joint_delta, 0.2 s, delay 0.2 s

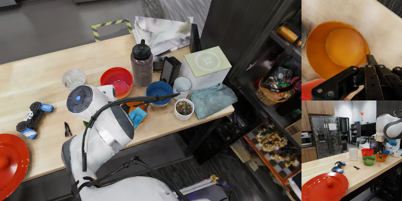R joints -1 -31 16 -153 -7 128 -14, 388 59 59, 13 -22 -97, -50 83 -25, 1. Camera 96 49 773, 43 -16 -89, -33 -94 1

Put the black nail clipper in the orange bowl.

R500498501500501497499519
